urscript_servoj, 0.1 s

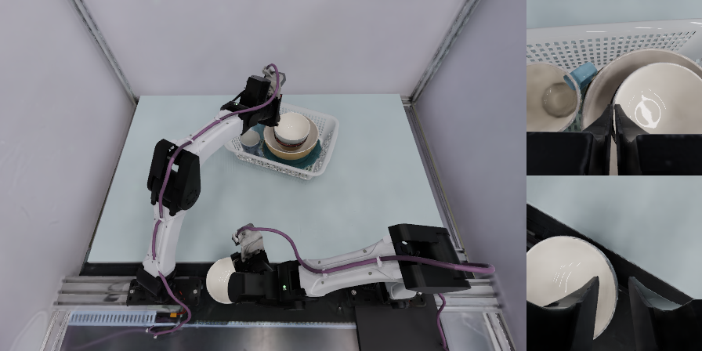R joints 93 96 55 -14 39 55, 61 79 75, 61 47 -64, 50 -85 -15, 32. L joints -30 130 112 -18 4 -7, 528 -14 146, 67 -47 -57, -48 -86 15, 4. Camera -119 13 856, 51 2 -86, 1 -100 -2
servoj([1.6231, 1.6832, 0.9574, -0.2515, 0.6863, 0.9544]) # right
rq_move(162) # right
servoj([-0.5237, 2.2683, 1.9545, -0.3071, 0.0751, -0.1239]) # left
rq_move(243) # left

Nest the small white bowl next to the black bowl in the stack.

servoj([1.6272, 1.6837, 0.9385, -0.2350, 0.6891, 0.9586]) # right
rq_move(161) # right
servoj([-0.5225, 2.2729, 1.9467, -0.3055, 0.0775, -0.1218]) # left
rq_move(255) # left
